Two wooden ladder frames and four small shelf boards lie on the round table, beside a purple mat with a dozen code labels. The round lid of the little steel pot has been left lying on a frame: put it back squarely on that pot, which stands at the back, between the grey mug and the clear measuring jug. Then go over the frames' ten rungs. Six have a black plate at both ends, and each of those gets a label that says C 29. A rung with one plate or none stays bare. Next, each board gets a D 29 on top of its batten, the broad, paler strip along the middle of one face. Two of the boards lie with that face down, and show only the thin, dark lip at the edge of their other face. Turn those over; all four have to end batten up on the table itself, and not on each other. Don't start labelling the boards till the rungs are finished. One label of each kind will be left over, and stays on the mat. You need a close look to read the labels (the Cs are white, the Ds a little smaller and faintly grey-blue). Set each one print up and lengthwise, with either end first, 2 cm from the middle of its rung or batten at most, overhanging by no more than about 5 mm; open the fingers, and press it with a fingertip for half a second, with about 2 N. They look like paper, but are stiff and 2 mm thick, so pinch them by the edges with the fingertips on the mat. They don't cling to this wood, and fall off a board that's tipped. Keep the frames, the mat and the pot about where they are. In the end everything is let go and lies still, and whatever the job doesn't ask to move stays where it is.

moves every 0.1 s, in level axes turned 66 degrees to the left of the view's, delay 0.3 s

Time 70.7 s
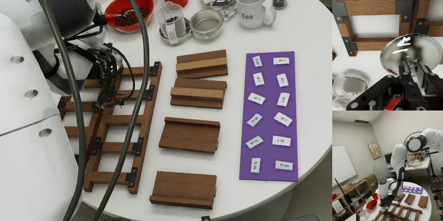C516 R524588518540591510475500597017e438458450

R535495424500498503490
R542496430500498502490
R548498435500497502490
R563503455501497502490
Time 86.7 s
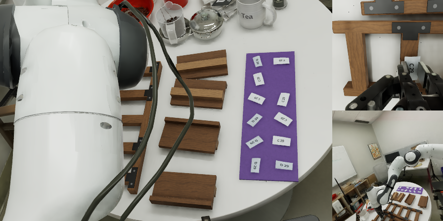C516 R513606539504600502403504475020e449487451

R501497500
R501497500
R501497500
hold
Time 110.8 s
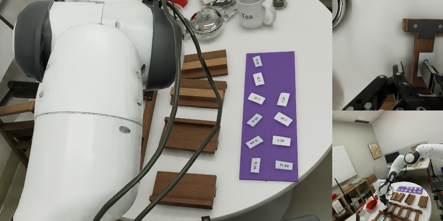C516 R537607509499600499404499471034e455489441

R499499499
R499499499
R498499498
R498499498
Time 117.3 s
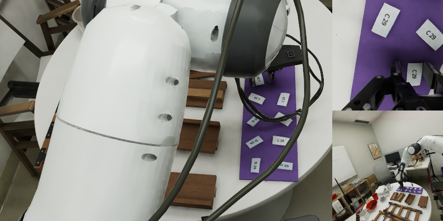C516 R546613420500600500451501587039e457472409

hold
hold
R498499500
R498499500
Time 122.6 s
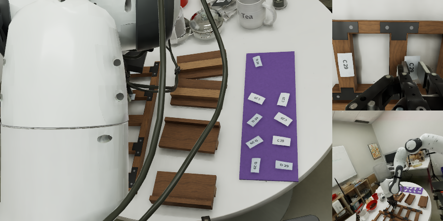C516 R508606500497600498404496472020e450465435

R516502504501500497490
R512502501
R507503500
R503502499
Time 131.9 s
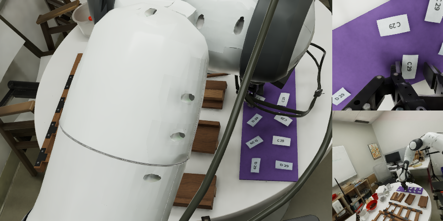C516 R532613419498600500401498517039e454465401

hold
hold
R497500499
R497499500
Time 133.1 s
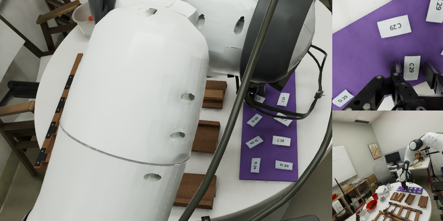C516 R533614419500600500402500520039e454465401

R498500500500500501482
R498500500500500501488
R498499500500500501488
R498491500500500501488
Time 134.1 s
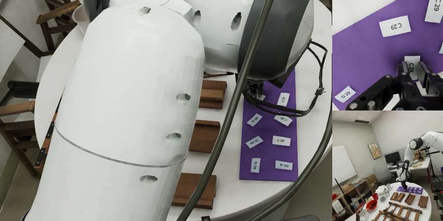C516 R533608420501600499402501520020e451461403

R460489593501495502490
R462498592500494502490
R466501590500493501490
R470499588500491500490
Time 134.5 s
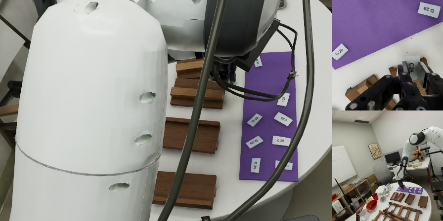C516 R526597442501600499401501516020e447453411

R473498587501490500490
R474497588501489500490
R476498588501489500490
R478499589500488500490
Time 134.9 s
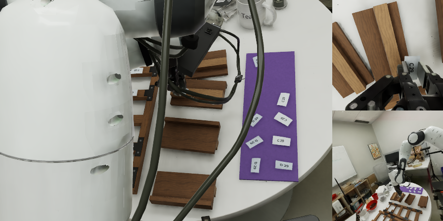C516 R515598466500600499400500508020e445451422

R480501591500488500490
R481503593500488501490
R481506594500489501490
R485510585500490501490
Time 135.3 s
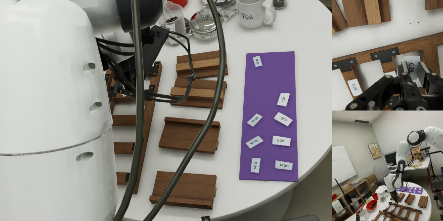C516 R503596494500600500400500494020e442452434

R489514576500491501490
R495519559500492501490
R500522547500493501490
R504523534500494501490
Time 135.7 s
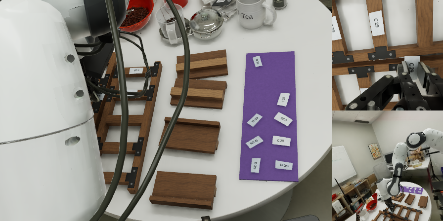C516 R494596519501600499402500482020e441457445

R506522526500495501490
R507519520500496501490
R507516516501497501490
R507513513
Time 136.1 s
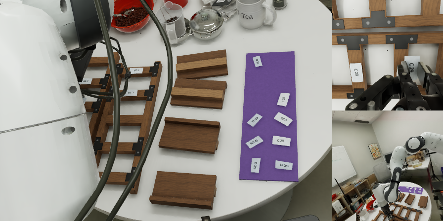C516 R492600528501600499403501476020e441463450

R507511512
R506509511
R506508511
R506508511
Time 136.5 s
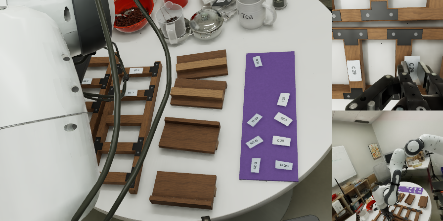C516 R492604531501600499403500475020e442467452

R506508511
R506507510
R506506509
R506505509
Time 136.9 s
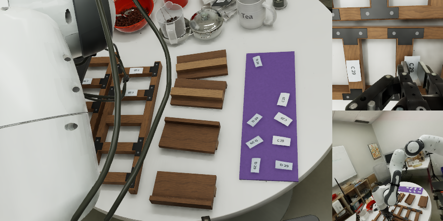C516 R492605531500600499403500475020e442468453

R506505509
R506505509
R506505508
R504504506
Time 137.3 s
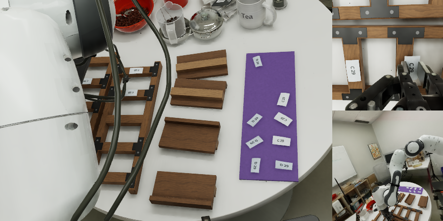C516 R492605532500600499403500475020e442469453

R502502504
R501500502
hold
R499498499
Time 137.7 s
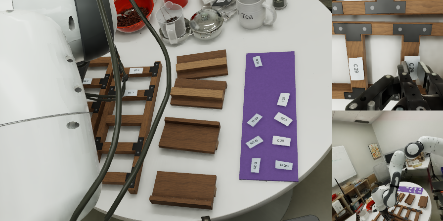C516 R494607534500600500404500474020e443471454

R498498499
R498498498
R499498498
R499499498
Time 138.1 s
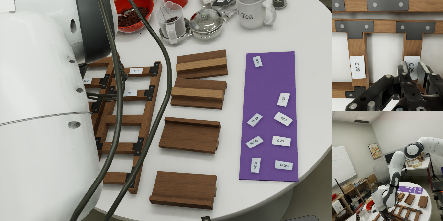C516 R494607534500600500404500473020e443471454

R499499498
R499499498
R499499498
R499500498
R499502498
R499502499
R499502499
R499502499500500500514
R498502499500500500513
R498502499500500500513
R499501499
R500498500
R502496501
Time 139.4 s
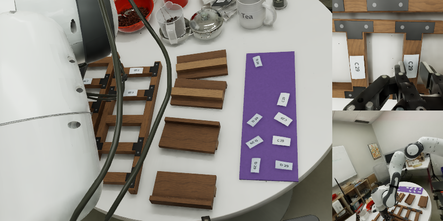C516 R494607534500600500404500473031e443471454

R508495503
R514494505
R517495507
R518497508
R513501508
R508505508
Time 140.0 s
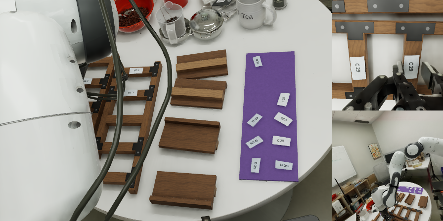C516 R495606534500600500404500473033e443472454

R505506507
R503506507
R503504507
R504503507
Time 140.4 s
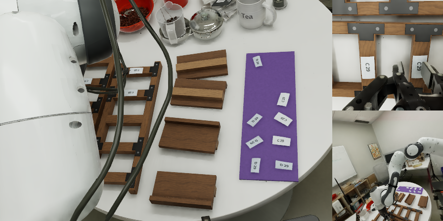C516 R498605534501600499404501473033e443472454

R503502506
R501502505
R500501504
R499500502
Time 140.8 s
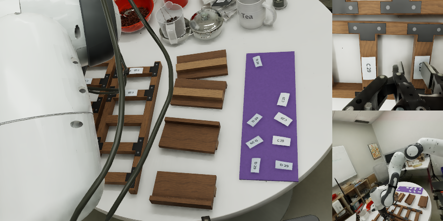C516 R499606535501600500404501473033e444474454

hold
hold
hold
hold
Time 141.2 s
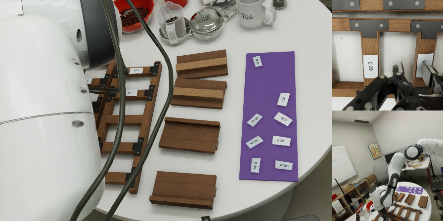C516 R499607536500600500404500473033e444475454

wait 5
R500501498
R500502498
R499503498
R499503498
R499505498
R499506498
R499507498
R499508498
R499507499
R500506499
R500505500
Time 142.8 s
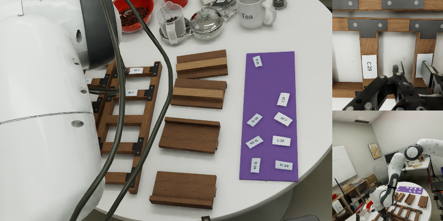C516 R498607536500600500404499473033e444475455

R500504500
R500502501
R501501501
R501501501
R501501501
R501501501
R501501501
R500496500
R499491499
R499485499
R499479499
R498468498
R497459496
R498455474
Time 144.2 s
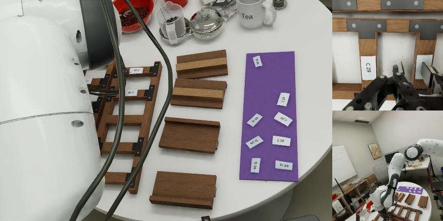C516 R498608536500600500404500473033e444475455

R500455452
R502466424498501503500
R505476406499502503500
R504485398500503502500
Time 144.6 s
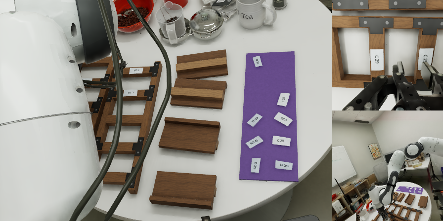C516 R501600536502600501404502473033e443470453

R502490397501504502500
R500492399501505501500
R499491402500507501500
R500489404500508501500
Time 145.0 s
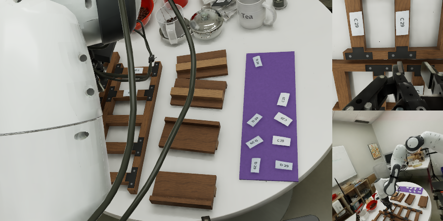C516 R507596508501600499403500477033e444459439

R501488406500509501500
R502488408501511500505
R503489408501512500505
R503491409501512500506
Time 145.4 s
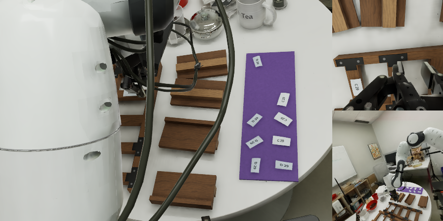C516 R511597478500600499401499485033e444452426

R504492410501513500500
R505493411501513500500
R506493412501513500500
R506493414501513500500
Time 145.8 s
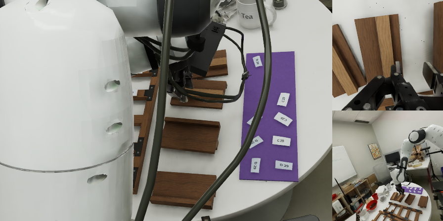C516 R515597450499600499400499499039e444449415

R507492415502513500500
R507500423502512499500
R507509431502512499500
R506519452501510499500
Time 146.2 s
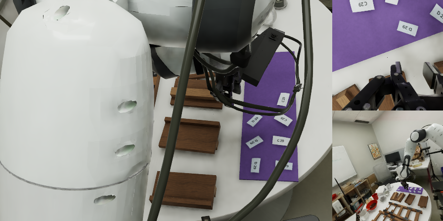C516 R519598421499600498401499514039e443448404

R506529470502510500500
R506532488502508500500
R507531497502508500500
R507525501502507500500
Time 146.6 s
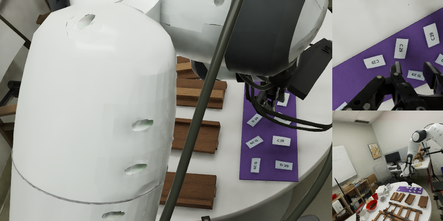C516 R520601400500600498403500526039e444450397

R507520502502507500500
R507514503501505499500
R507511504501504499500
R506508504501504499500
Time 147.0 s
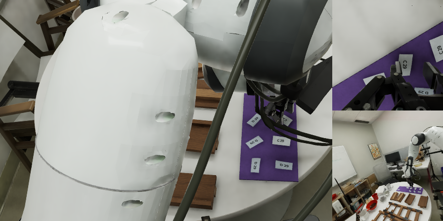C516 R520609398499600499405499530039e447455395

R505506505501503500500
R505505505
R504504505
R504504505
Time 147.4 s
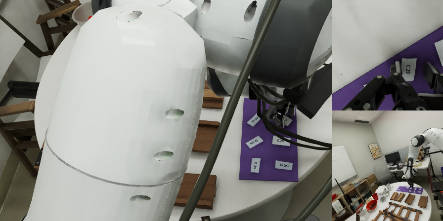C516 R520612398500600499405500532039e448458395

R503504505
R503503505
R503502505
R504502505
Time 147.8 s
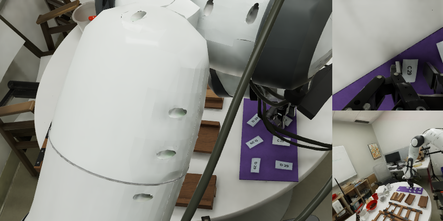C516 R521613398499600500405500532039e449458395

R504501505
R503501504
R502501504
R501500503
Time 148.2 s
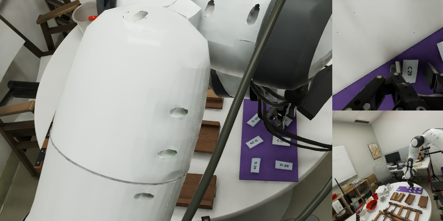C516 R521613398499600500406500533039e449459395

R500500502
hold
hold
hold
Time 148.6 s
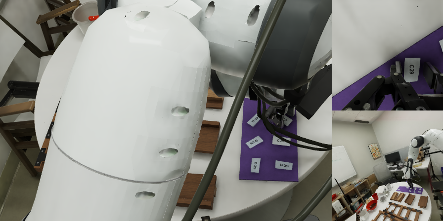C516 R522614399500600500406500534039e450459395

hold
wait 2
R499500499500500500469
R499500499500500500469
R499500500500500500472
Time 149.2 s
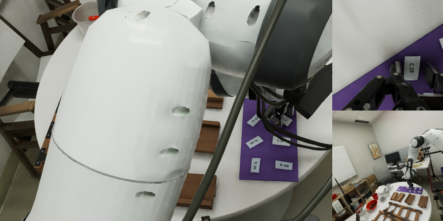C516 R522614399500600500406500534039e450459395

R499500500500500500483
R499500500500500500488
R499500500499500500488
R499490500499500500488
